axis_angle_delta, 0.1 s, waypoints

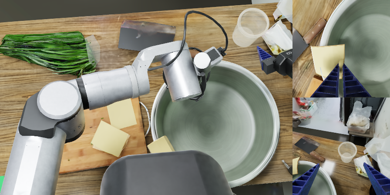R 429 -383 257, 77 23 -60, 28 -96 -2, 103. L 364 -153 143, 13 -25 -96, -87 -50 1, 10. Camera 130 -6 1148, 20 -2 -98, -10 -100 0

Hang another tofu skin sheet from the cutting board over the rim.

right position: 0.0 0.0 0.0; rotation: -0.23 -0.86 -0.45 0.1
left position: 0.1 0.2 -1.1; rotation: 0.47 -0.63 0.61 0.6; gripper: 0.0
